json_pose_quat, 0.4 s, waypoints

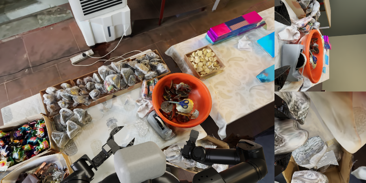R 205 -364 -5, 1 -29 -96, -44 -86 26, 71. L 341 30 178, 66 -74 -14, -75 -66 -6, 92. Camera 40 10 1389, 42 -3 -91, -5 -100 1
{"right": {"position": [0.205, -0.364, -0.005], "rotation": [0.143, 0.963, -0.224, 0.037], "gripper": 0.071}, "left": {"position": [0.341, 0.030, 0.178], "rotation": [0.249, 0.678, -0.331, 0.607], "gripper": 0.092}}

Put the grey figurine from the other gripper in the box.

{"right": {"position": [0.204, -0.364, -0.014], "rotation": [0.137, 0.964, -0.226, 0.035], "gripper": 0.030}, "left": {"rotation": [0.250, 0.677, -0.332, 0.607]}}
